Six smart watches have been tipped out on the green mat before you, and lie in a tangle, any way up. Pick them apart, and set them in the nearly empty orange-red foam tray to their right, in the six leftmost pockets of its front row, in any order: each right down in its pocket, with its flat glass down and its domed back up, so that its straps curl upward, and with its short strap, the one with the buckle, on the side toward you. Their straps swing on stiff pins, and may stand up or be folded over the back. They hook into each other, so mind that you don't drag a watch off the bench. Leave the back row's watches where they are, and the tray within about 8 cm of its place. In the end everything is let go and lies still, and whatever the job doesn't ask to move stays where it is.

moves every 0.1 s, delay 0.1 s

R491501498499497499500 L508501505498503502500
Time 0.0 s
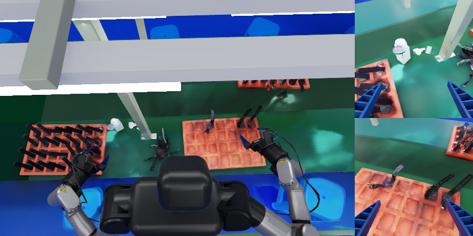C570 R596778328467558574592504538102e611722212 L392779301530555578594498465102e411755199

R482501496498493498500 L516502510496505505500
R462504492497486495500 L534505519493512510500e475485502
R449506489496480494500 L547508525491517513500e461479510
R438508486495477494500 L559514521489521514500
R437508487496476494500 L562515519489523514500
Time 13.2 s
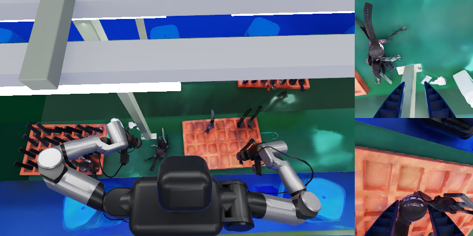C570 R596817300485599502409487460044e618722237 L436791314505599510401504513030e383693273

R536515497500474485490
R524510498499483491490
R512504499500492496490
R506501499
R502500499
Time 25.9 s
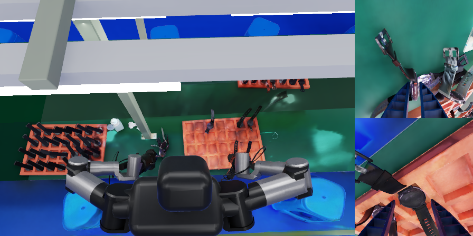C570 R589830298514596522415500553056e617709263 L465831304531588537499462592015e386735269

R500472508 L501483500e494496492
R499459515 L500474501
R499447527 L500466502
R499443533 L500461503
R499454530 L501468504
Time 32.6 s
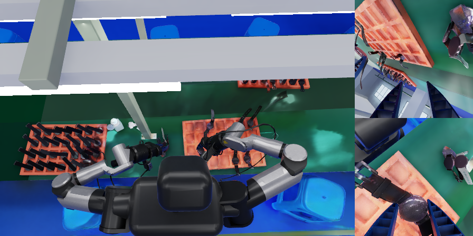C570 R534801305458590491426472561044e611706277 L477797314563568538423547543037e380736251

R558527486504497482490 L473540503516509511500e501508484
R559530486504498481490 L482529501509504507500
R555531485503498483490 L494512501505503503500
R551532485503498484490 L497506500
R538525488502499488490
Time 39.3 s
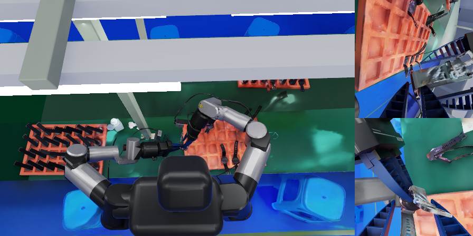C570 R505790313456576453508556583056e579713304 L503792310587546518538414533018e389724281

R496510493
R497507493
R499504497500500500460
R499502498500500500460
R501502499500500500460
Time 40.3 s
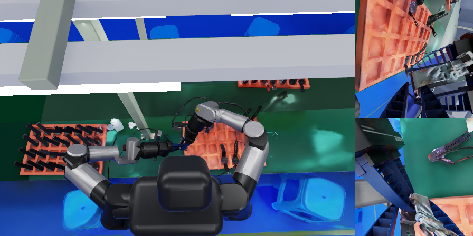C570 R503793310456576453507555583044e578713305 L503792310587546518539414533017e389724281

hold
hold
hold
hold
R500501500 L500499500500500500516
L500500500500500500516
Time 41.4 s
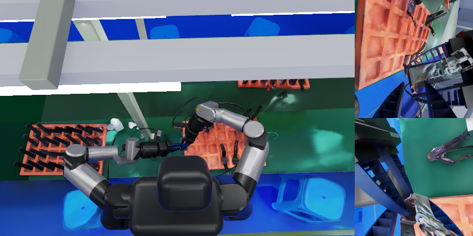C570 R504794310456577453508555583044e579712304 L501790309587545518538414533032e388720280

R509501497509490503490 L471489490491495503500
R520503495517482506490 L475495488480489506500
R527504493522474508490 L482501487470483508500
R532507490524469508490 L488506488467479510500
R533508489525467507490 L489510491466475511500
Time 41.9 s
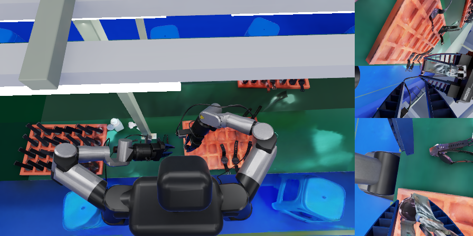C570 R514796308463586464468524592044e588708300 L490789304577562516532440573032e386707279

R534511487524466505490 L491513493466473512500
R534513487523464504490 L492514496468471512500
R534515486522463502490 L493516500471469512500e508514510
R534517487521464500490 L494517503472467513500e510520512
R534519486519463499490 L493520507474465513500
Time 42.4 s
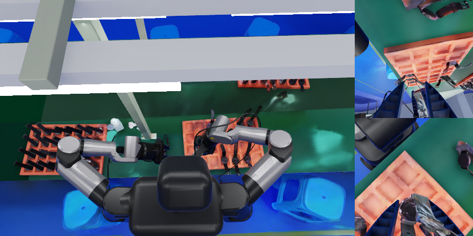C570 R531804304476596485416487552044e601704290 L485797303552585510486497599032e393705287

R534521485518462497490e520505477 L493521511477464513500
R535523485517462495490e518508478 L492524515480462514500
R533525484515462494490 L492526518482462515500
R533526485513464493490 L493527521485463515500
R532526484512466492490 L493527523487464515500e533525517
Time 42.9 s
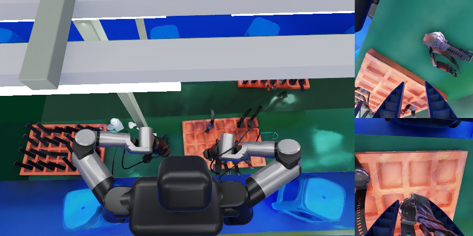C570 R546814301488599503402488486043e608706281 L481808310526596504429517568032e403712296

R524520487509475493490 L495520518491474511500e525522510
R516515488504484495490 L497515511494482507500
R508507494502493497490 L498508505497491504500
R503503497e503504495 L499503500499498502500
L499501499
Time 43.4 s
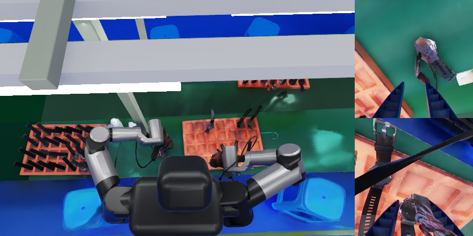C570 R555821297494599512412501453043e611709277 L479815317511599499408510537032e414719301

hold
hold
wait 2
R501504499 L500507499501500500500
R501508499 L501512499503500500500
R501514499500501501490 L501522497504499501500
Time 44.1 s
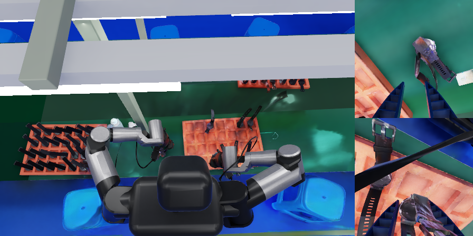C570 R555823297494599512412501453043e611711277 L479818317510599502408509537032e414721300

R501519498 L501529495505500501500
R502519497 L501529495503500500500
R501516497 L500524496
R501511499 L500516499
R501507499 L500511499
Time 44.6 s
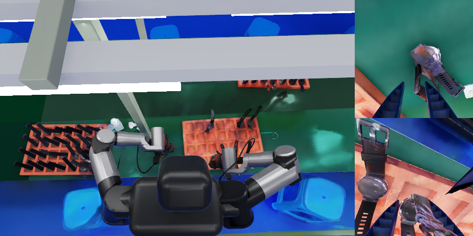C570 R555830296494599512411500454043e610715277 L480829316510599506407507537032e416727300

R500503500 L500506499501500500468
R500502499 L500503499501500500468
R500501500500501500514 L500501498500500500482
R501500500500501500513 L500501498499500500486
R501500500500500500512 L500501498499500500486
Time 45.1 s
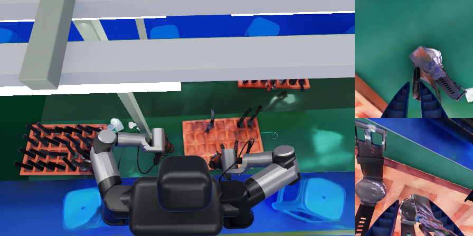C570 R555831296494599512411500455054e610716277 L480830316510599507407506537015e417729299

L500502498500500500486e499505498
R501494501 L500498498e498503498
R501488501 L500494498
R499472509 L500483500
R499458516 L500473503
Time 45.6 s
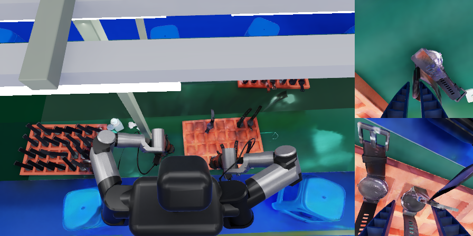C570 R556826296494599511411499455055e611712276 L480828315509599506407506537015e416727299

R498447528e506467494 L501465504
R498443534e505467493 L500462503
R498455530502500501505 L501469504
R499468523503500500505 L501478504e495493499
R500484511 L500488502e497499499
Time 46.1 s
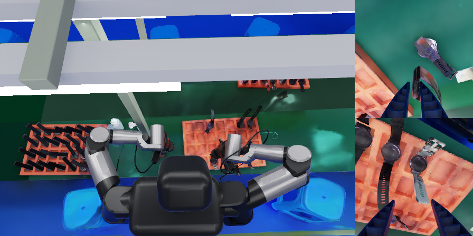C570 R555805306493599511411499455058e612700275 L480814316509599507407506537015e413720300

R499494505 L500496501
hold
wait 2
R493492501498496502500 L502496500501507499490
R486485503497493504500 L505493499503514497490
R472471511496487509500 L510487498506526494490
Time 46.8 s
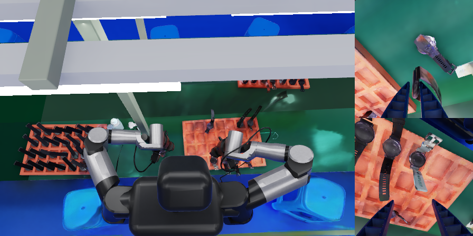C570 R552800308490599508414496450060e611697276 L481811315512599507412508547015e411719299

R461461511493481512500 L511482498509536493490
R451457518494477516500 L512480498512541493490
R445459518494475519500 L513481498513543493490e483494491
R444466518495475521500 L514482497516542493490e484497490
R444473517496476522500 L515483496517541492490
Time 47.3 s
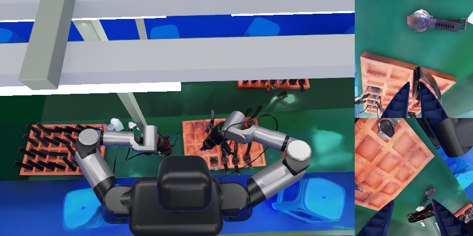C570 R527781312462591484449465421060e606696283 L488802314533594512469499595015e404714296

R458484512497483517500e482529523 L514485495519541494490
R471492508498489512500e485526516 L512486497521540494490
R485497502498495506500 L513488496523540494490e488499491
R495500501 L512489497524538495490e489501491
L514491495526536495490
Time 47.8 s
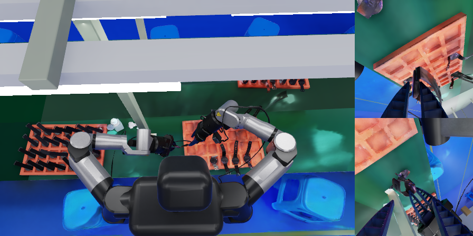C570 R514776315450583473472456415060e600704291 L495795312551585515534464587015e398712292

L514492496528535495490
L512495494527533496490
L511495496527531496490
L508497497521523497490
L505499499514514498490e503492504
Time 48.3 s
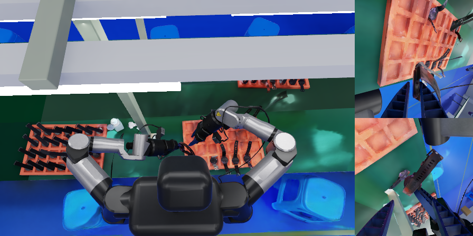C570 R514776315450583473472455415060e600705291 L502792309569570517567429522015e396712290

L502499500507506499490e504492504
L501500500502502500490
hold
hold
hold
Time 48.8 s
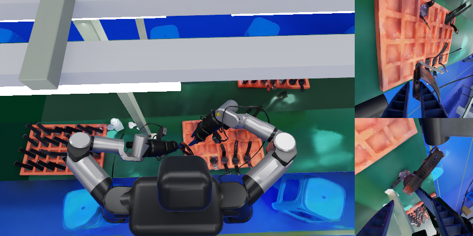C570 R514776315450583473472455415060e599706291 L503792309571569517567427515015e397710291

hold
R497505499500499501500
R494510497
R488521493501498501500
R484529490501497502500
R483529487500497502500
R486526489500498501500
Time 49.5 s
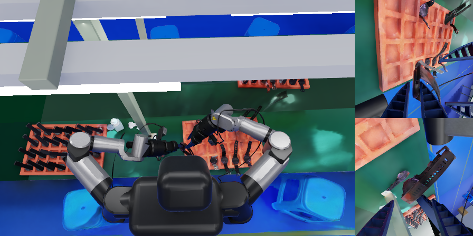C570 R508786313449582473476456413060e597710293 L503792309571569517567427515015e397710291

R489520492
R491516493
R494511496
R496507496
R498504498500500500460e499507499
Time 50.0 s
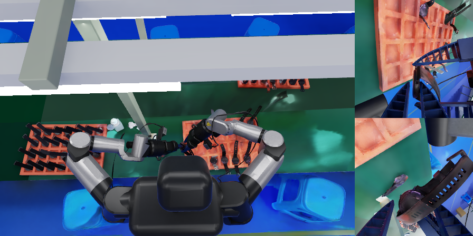C570 R504793310449581472477456413060e595715294 L503792309571569517567427515015e397710291

R499502499500499500460e500506499
R499501499500500500460
R499500500500500500460
R499500500500500501460
R499500499500500501460
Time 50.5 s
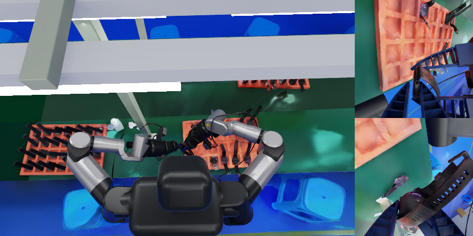C570 R504794310449582472477456413044e594716294 L503792309571569517567427515015e397710291

hold
hold
hold
hold
R500500500 L500499500500500500516
L500499500500500500516
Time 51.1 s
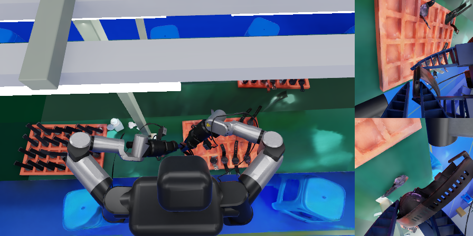C570 R504794310449581472477456413044e594717294 L503792309571569517567427515017e397709291

L500499500500500500513
L498501500e504491504
L494496498e501483501
L489492497
R508503498499502494490 L478485493497498502500
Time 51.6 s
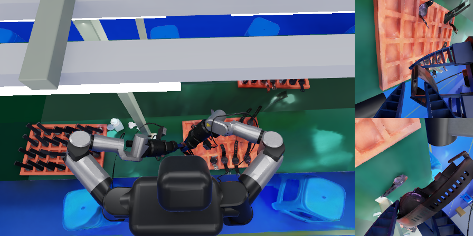C570 R503794310449581472478456413044e594715294 L501789309571569517567427514030e396703290

R516505494498504489490 L468481489495495503500
R531512487498508479490 L459485482488487507500
R543520483498513470490 L453493476480480510500
R547529479499514468490 L450499476478474513500
R547536479500514468490 L447502480477470515500
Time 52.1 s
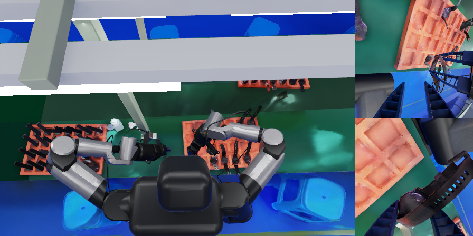C570 R520803304480595476444469423044e592712297 L480785299555582514568446550030e390689280

R543541477501512471490e481516510 L448504485478468515500
R538542480503511473490e479523510 L448505493481467516500
R527533483502508481490 L448506501484466517500e490506487
R517523489501505488490 L447507508486465517500e492511493
R509511496501503495490 L450508514489465517500
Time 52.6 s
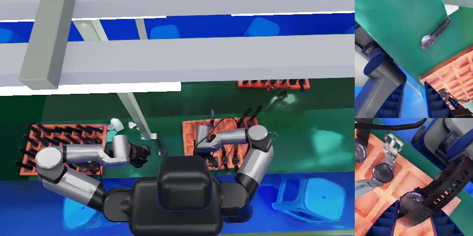C570 R537820296515597480423499436044e584717301 L453788294521598504533489594030e385686273

R503504498 L451509518492466517500
Re496491504 L465507517496475513500e501510507
Re495489505 L475505513498483509500e499513505
R502499502 L489504507499491504500
L496502504500496502500
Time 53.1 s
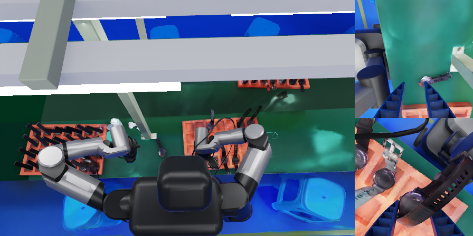C570 R538821295516597480423500436044e583716302 L437790300501600499497501600030e385690274

L499501502
L498501503
L498500503
L498500503
L499500502
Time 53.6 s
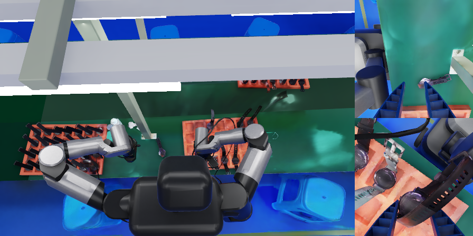C570 R538821295516597480423500436044e582716302 L437791300500600499495501600030e385690275

hold
hold
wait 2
R500504500
R500508500
R500515501501499500490
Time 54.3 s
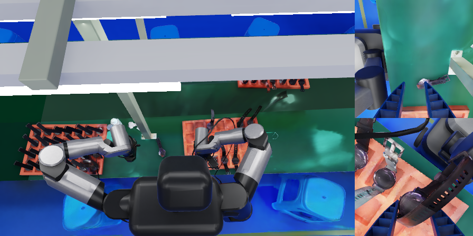C570 R538822295516597480423500436044e582717302 L437791301500600500495500600030e385690275

R500520500
R500519499
R500516499
R500511500
R501508499
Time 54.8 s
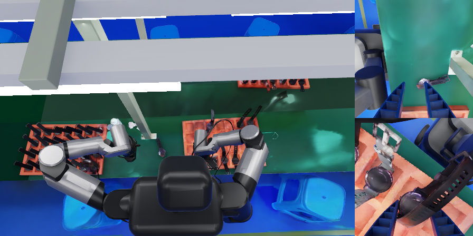C570 R538830295516597481424500436044e580721302 L437791301500600500495500600030e385690275

R501504500
R500502500
R500501500501499499514
R500501500500499499513
R500500499500500500512e503504497
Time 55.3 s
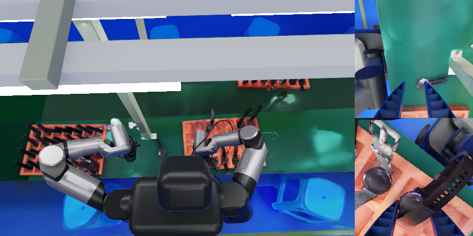C570 R538831295517597482424501435050e580722302 L437791301500600500495500600030e385690275

Re504504497
R501489499
R501479500
R499458503
R498442503
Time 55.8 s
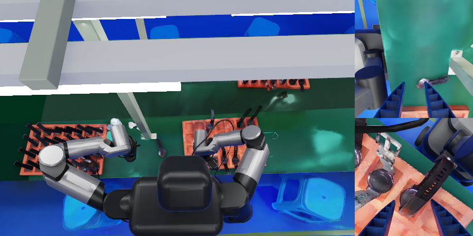C570 R538825294517597481423501436056e581719302 L437791301500600500495500600030e385690275

R486444508503497503500
R475454509505496505500
R456477512507494509500e482484510
R441496515509492512500e471497513
R434510515509491512500
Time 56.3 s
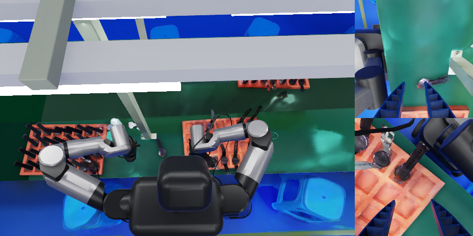C570 R525805298508599488427498431056e579708304 L437791301500600500495500600030e385690275

R432516514509491512500
R431521513510491511500
R432525511510491511500
R437527509509492510500
R442528509508493509500e468537493
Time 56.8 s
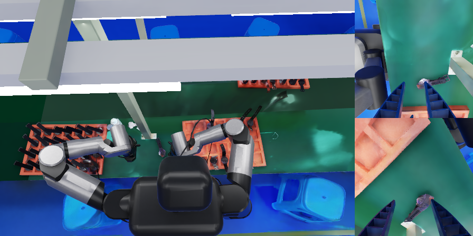C570 R487816307486599508441499419056e559718308 L437791301500600500495500600030e385690275

R457522506506495507500e477531492
R471516503503498505500
R486508502
R496503500
hold
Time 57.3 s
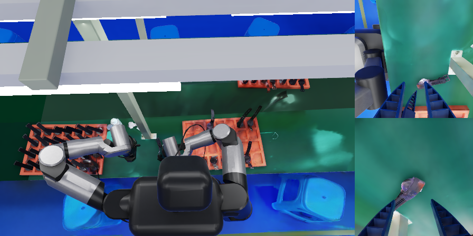C570 R474823309479597514446500416056e551727306 L437791301500600500495500600030e385690275

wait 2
R499506501
R499512502
R498521502501501501500
R497527502
R498527500500502500500
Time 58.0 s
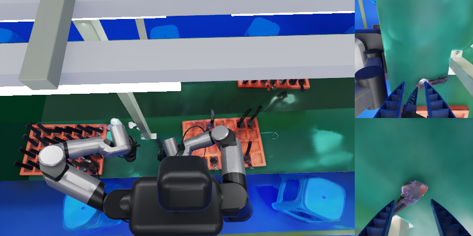C570 R473830310478596515445500416056e549731305 L437791301500600500495500600030e385690275

R498522502
R498515501
R498510501
R499505500500500500460
R500502500500500500460
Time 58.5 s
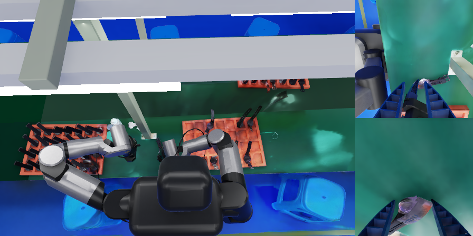C570 R472837311478596515444500417044e547736302 L437791301500600500495500600030e385690275

R500500500500500500460
R499501500500500500460
R499501500500500500460e502505497
Re503505497
R500497500
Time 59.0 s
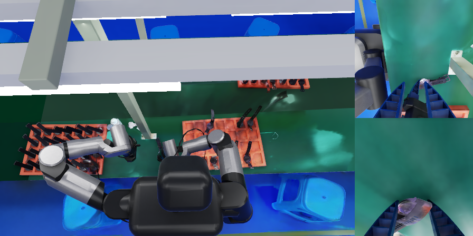C570 R472837311478596516444501417044e547736302 L437791301500600500495500600030e385690275

R500494500
R500483500
R500473501
R498465502
R498461502
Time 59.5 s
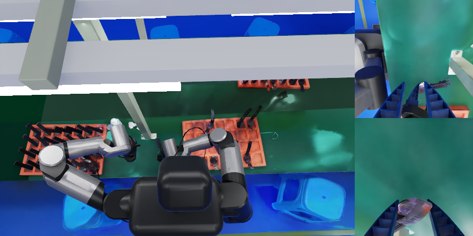C570 R472828310479597515444500417044e549733304 L437791301500600500495500600030e385690275

R498468502
R499477503
R500489502
R499496502
hold
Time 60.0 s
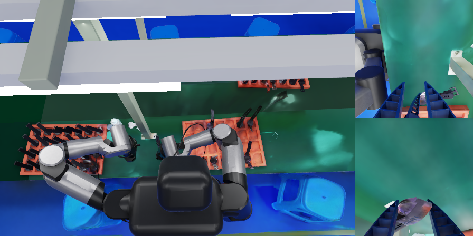C570 R472819311478596515444500417044e551727306 L437791301500600500495500600030e385690275

hold
R504497499498507500490
R507496498496514500490
R514493495491528501490
R520490493488539501490
R522489492488544500490
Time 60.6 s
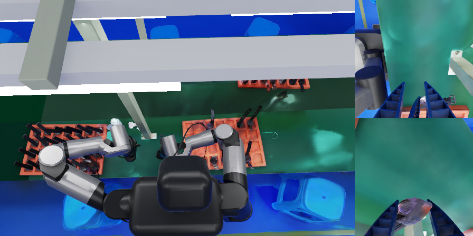C570 R478816309483598512416492446044e553729306 L437791301500600500495500600030e385690275

R522490491488546499490
R523492491488547499490
R524493492489548498490e509496501
R524495491491548496490e506492503
R524496495493547495490
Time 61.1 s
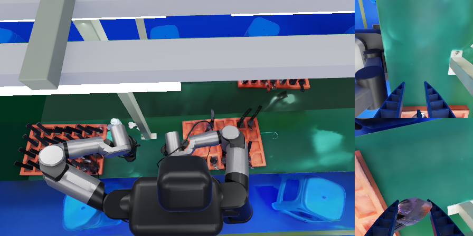C570 R490813304494600502406493533044e558731304 L437791301500600500495500600030e385690275

R524499493493547494490
R525501492494548493490
R524502492495548493490e507497501
R525504492496547492490e508492502
R526506495497547490490
